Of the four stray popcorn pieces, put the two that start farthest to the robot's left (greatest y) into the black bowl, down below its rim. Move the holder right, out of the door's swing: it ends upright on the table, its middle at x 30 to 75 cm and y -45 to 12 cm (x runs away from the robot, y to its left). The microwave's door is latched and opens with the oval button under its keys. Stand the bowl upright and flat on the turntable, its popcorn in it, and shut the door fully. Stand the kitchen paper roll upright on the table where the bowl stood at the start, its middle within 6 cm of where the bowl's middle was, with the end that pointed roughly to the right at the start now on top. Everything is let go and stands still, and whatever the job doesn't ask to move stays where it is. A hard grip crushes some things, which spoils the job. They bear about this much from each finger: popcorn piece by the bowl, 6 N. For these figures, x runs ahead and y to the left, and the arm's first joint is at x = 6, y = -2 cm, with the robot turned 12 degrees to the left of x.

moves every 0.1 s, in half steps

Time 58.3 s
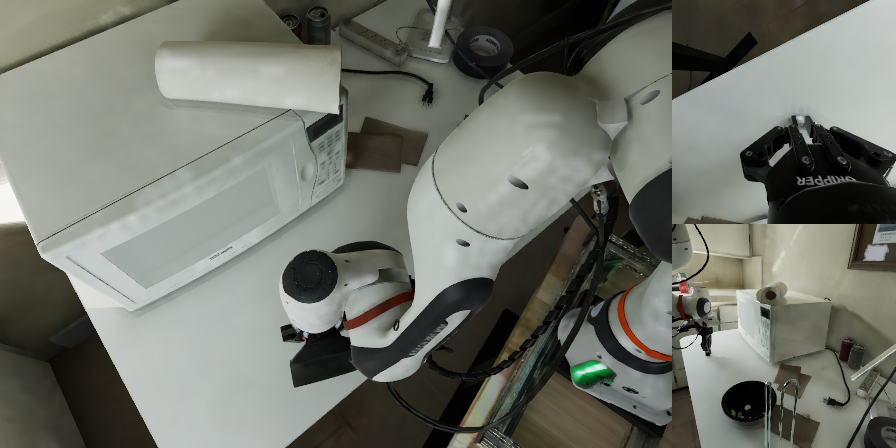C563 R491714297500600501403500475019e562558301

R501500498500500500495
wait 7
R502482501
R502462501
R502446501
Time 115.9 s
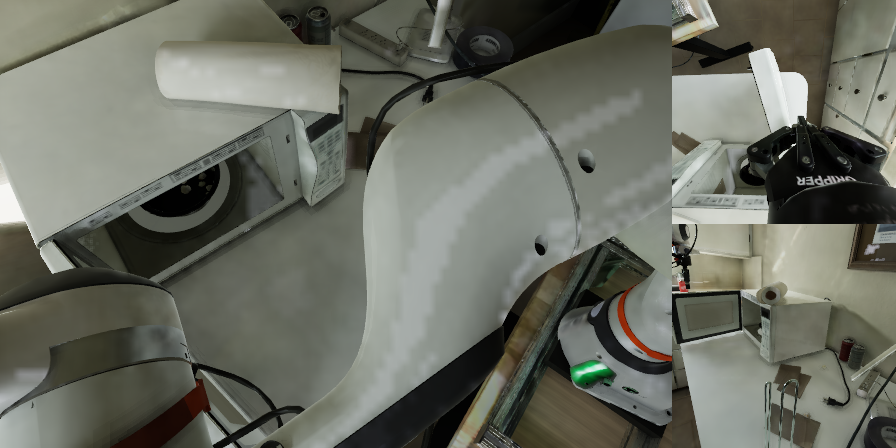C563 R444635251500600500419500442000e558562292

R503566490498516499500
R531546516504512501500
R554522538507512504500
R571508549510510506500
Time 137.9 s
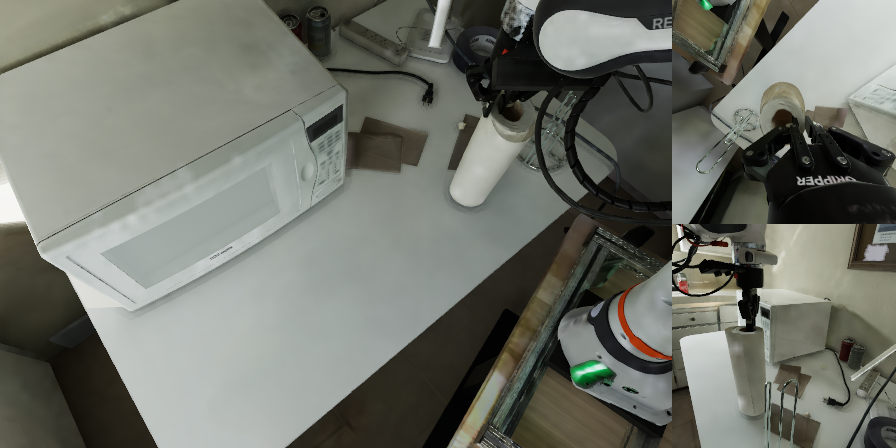C563 R566644377502600501400502504018e635537288

R486516501498498506490
R487514500498498506490
R487516502498498506490
R489516501498498506490
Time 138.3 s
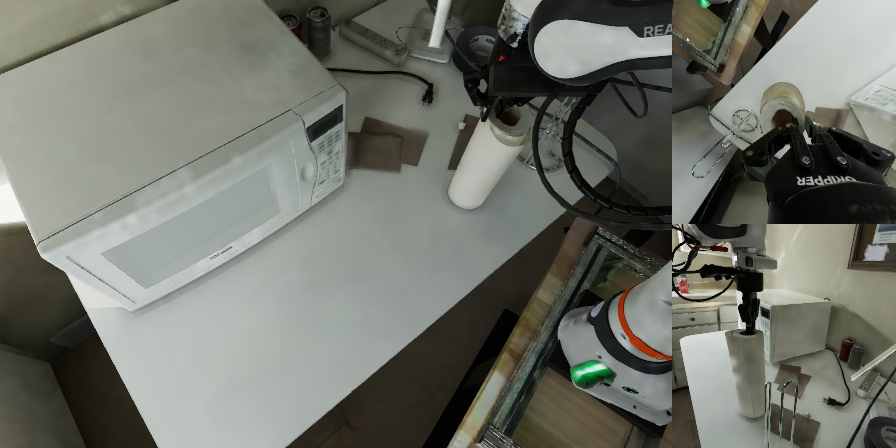C563 R565646377502600501400502504018e634537288

R489516501498498506490
R489512501498498506490
R489510501498498506490
R489510501498498506490
R489510501498498506490
R489510501498498506490
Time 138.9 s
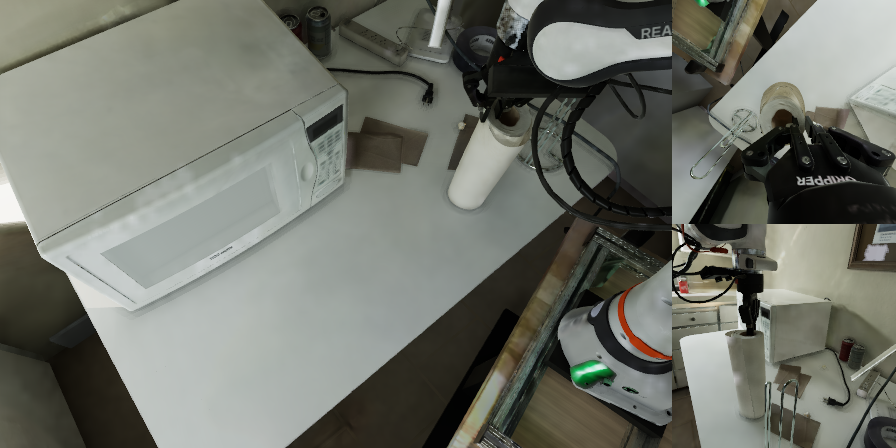C563 R565647377502600501400502504018e634537289

R490510499498498506490
R488510498498498506490
R490510497
R491508495
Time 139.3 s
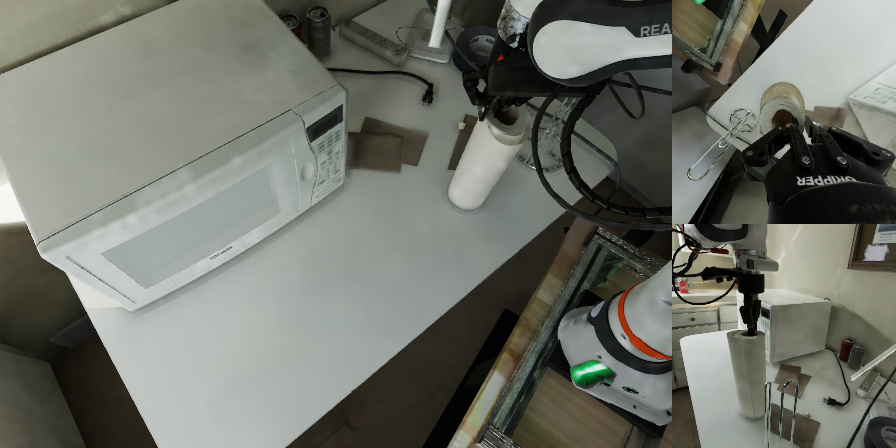C563 R565647378501600501400501504018e634536289

R492508494
R492508494
R494508492
R494508492
R494508492
R494508492
R494508492
R494508492497498500527
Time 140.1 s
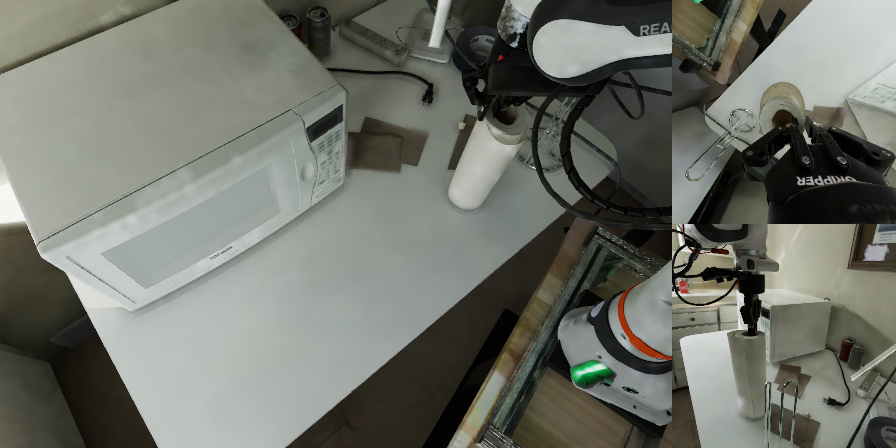C563 R565647378500600501400500504018e633536289

R495508490497498500527
R495508490497498500526
R499506492497498497518
R501498498498498499509
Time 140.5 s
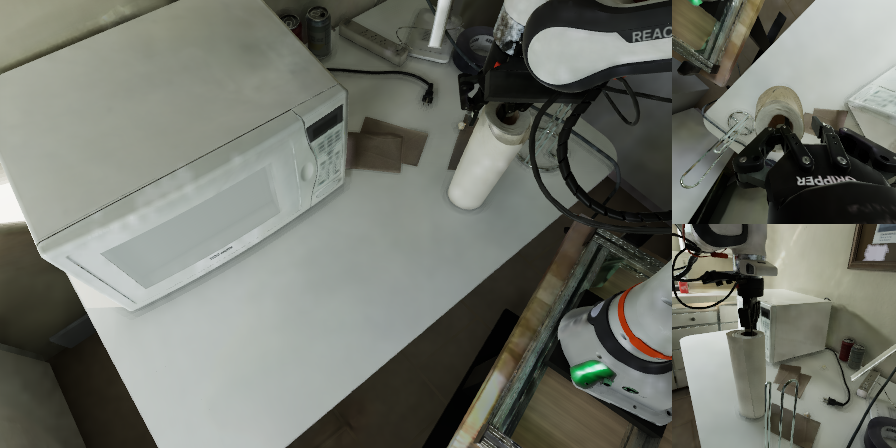C563 R564650376500600500400500504044e633536290

R500488503
R500486506
R499486504
R499486504
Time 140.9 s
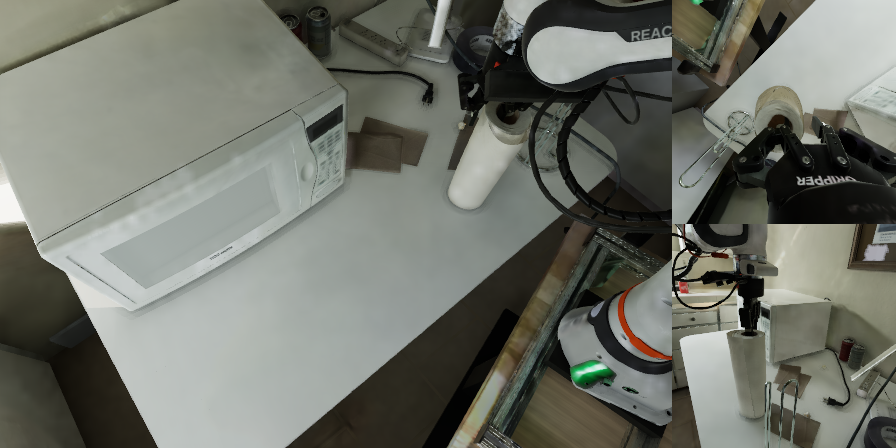C563 R564649377500600500400500503045e632536290

R500488503
R501492498
R503494497
R504476495
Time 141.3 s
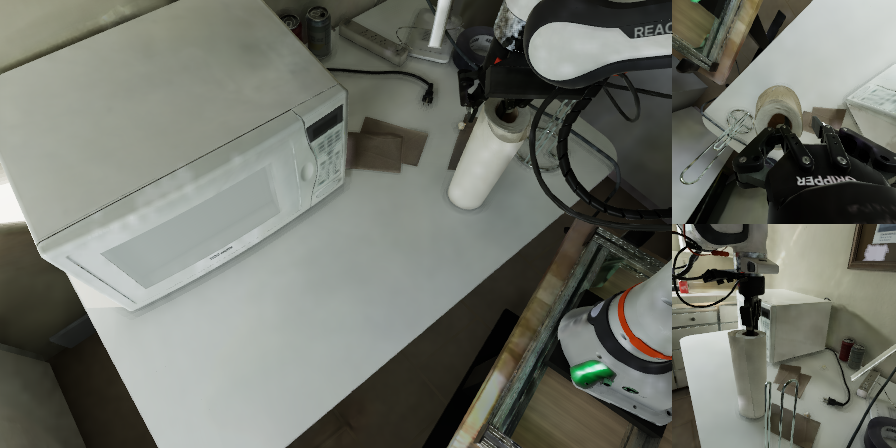C563 R564648377500600500400500503045e633536290

R504458495
R503440497
R500430497
R498414496
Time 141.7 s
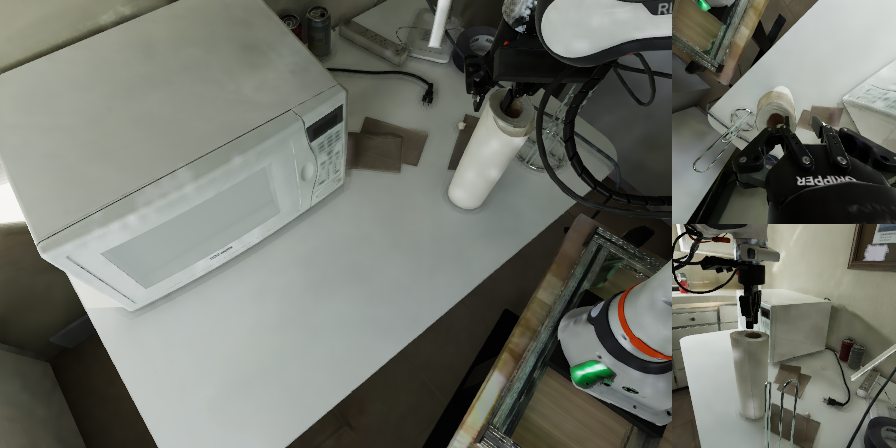C563 R564640377500600500400500503045e636537287

R498400496
R498402496
R498410499
R500444500
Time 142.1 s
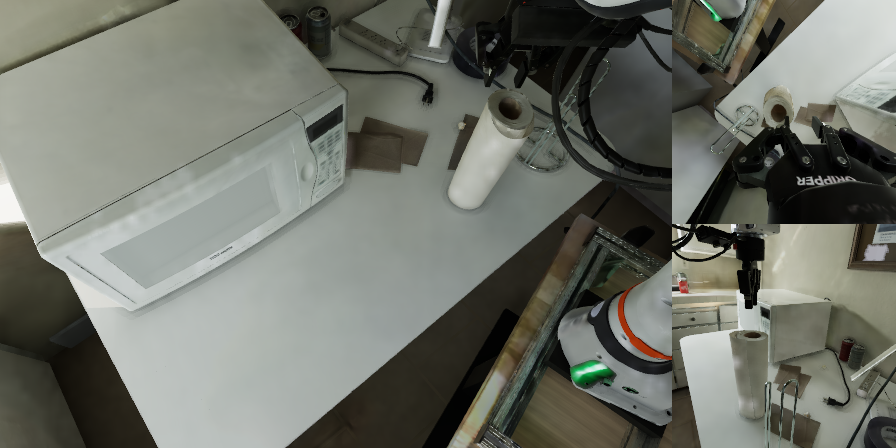C563 R564626377499600500400499503045e639538284

R500472500
R499494502
R499504502
R497506500
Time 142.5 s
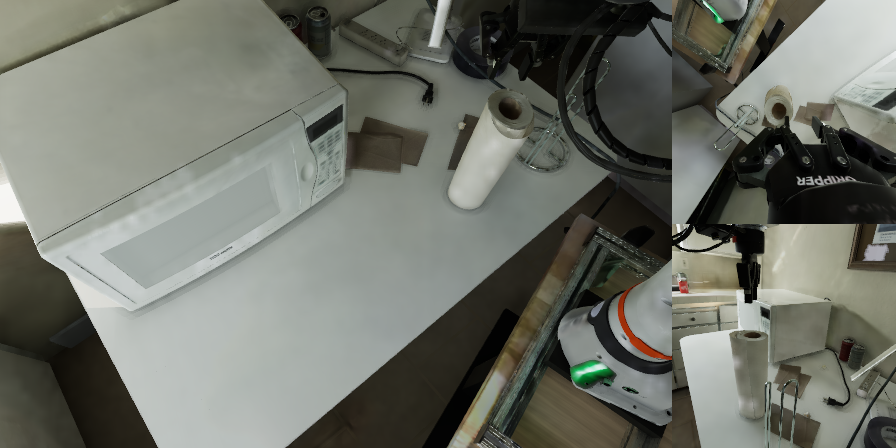C563 R564622377499600500400499503045e640538284

R497506500
R499504502
R499504504
R500504506
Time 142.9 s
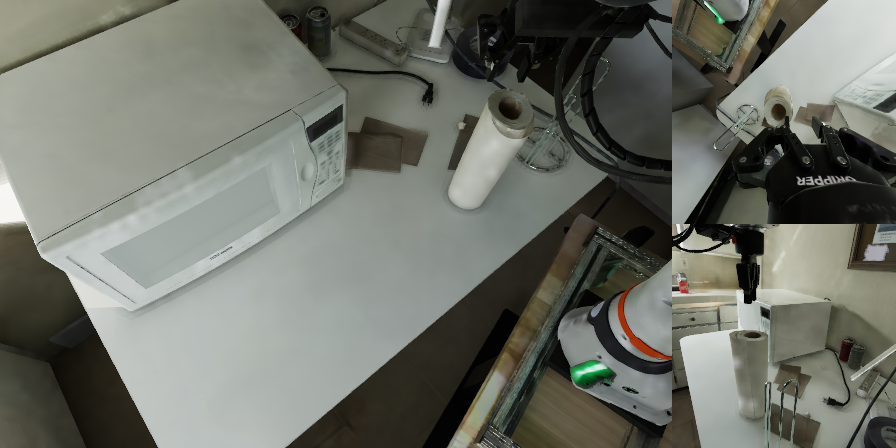C563 R564623376499600500400499502045e639538284

R502502504
R502500504
R502498504
R503498503
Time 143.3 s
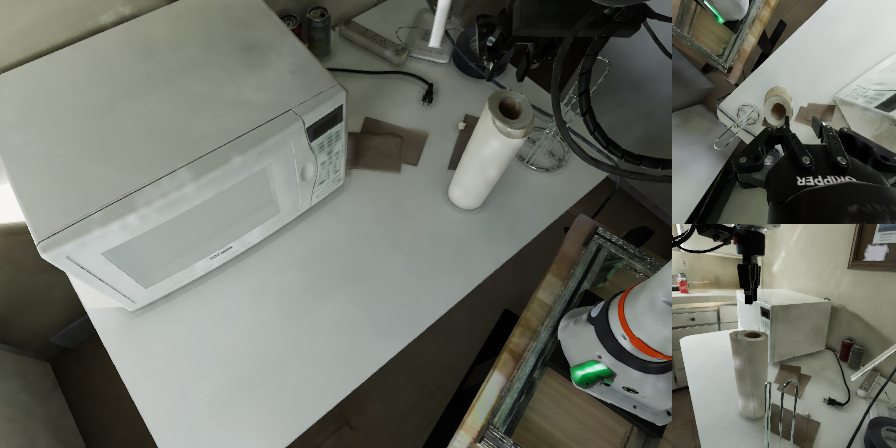C563 R564623377500600500400500502045e638538284

hold
hold
hold
hold
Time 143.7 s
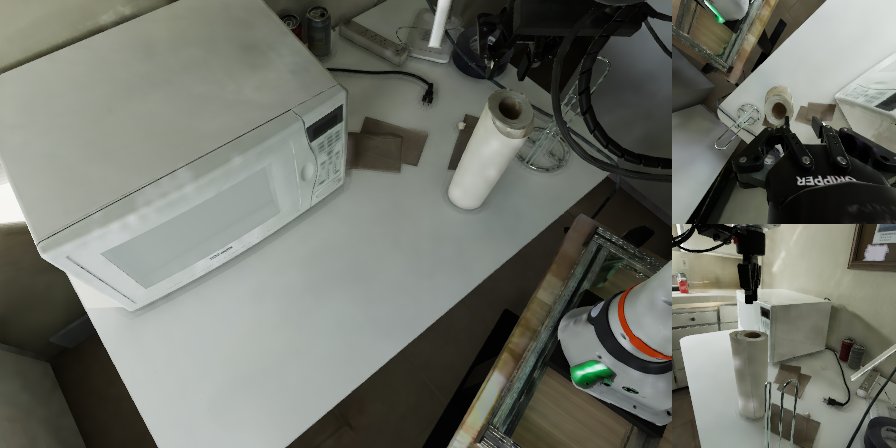C563 R564623377500600500400500503045e638538284

hold
hold
hold
hold
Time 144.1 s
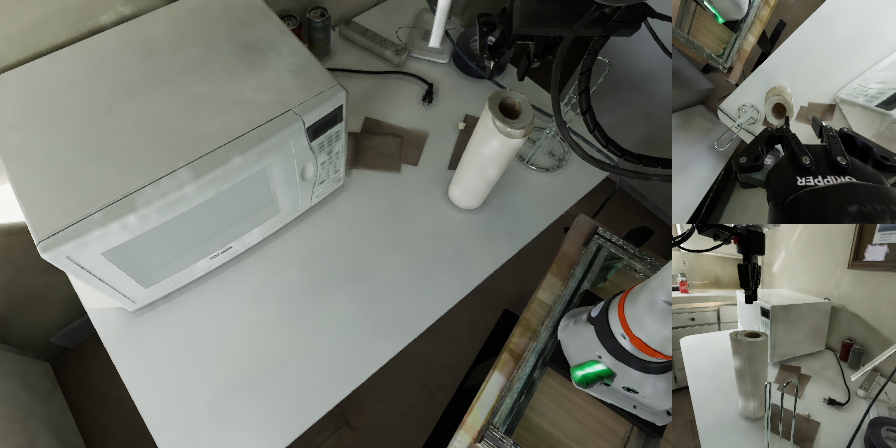C563 R564623377500600500400500503045e638538284

hold
hold
hold
hold
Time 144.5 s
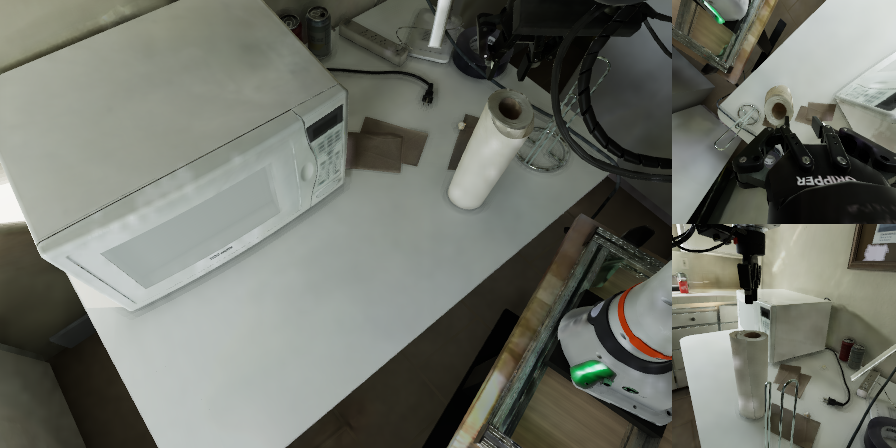C563 R564623377500600500400500503045e638538284

hold
hold
hold
hold
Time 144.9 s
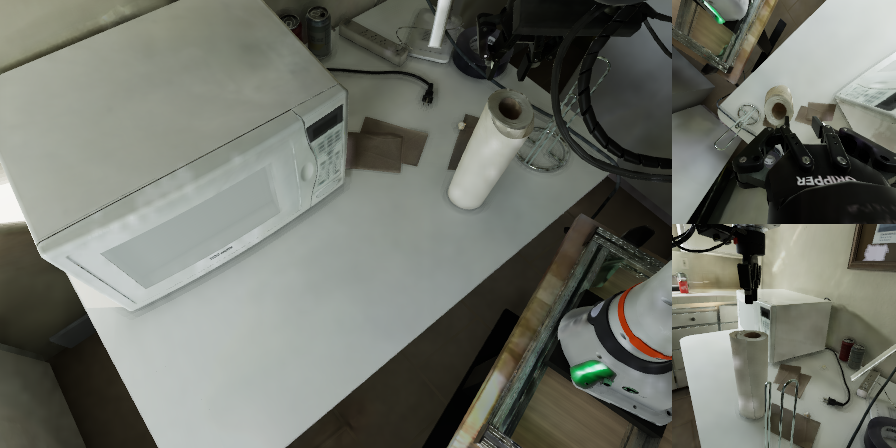C563 R564623377500600500400500503045e638538284

done
